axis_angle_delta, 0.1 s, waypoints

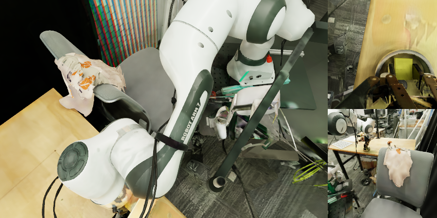R 397 630 -4, -30 16 -94, 46 89 0, 31. Camera 336 652 686, 2 -46 -89, -100 -7 1

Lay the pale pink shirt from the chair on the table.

position: 0.2 -0.1 3.3; rotation: -0.04 0.89 -0.45 0.6; gripper: 3.0
